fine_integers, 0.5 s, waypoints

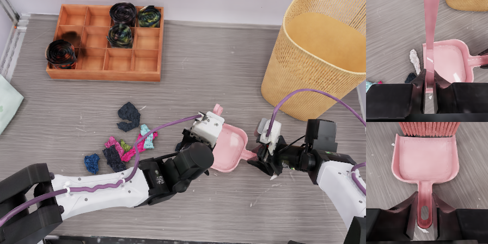R 268 -218 61, 33 76 -56, 91 -40 -2, 25. L 294 -87 103, 81 -39 -43, -44 -90 -1, 10. Camera 4 -33 863, 40 1 -92, 5 -100 2
26772,-21818,6084,-20046,-12923,-10532,2524,29356,-8749,10322,24090,-5649,15288,960

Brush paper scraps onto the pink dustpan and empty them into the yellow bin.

26979,-21902,6125,-20087,-13017,-10628,0,29794,-7952,10718,23695,-5991,15255,0
